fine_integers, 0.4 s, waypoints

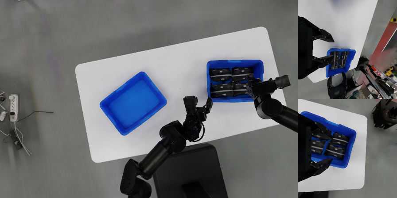R 494 -354 122, 12 -27 -96, -99 -11 -9, 82. L 475 -81 154, 49 -51 -71, -16 -85 50, 58. Camera 459 209 1233, 7 -1 -100, -21 -98 0
49426,-35388,12201,22196,-20063,4093,8172,47507,-8097,15433,24868,-272,7168,5842

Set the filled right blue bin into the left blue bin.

47195,-37849,12143,25314,-17293,5713,7214,47508,-9110,14582,24906,-226,7129,5704
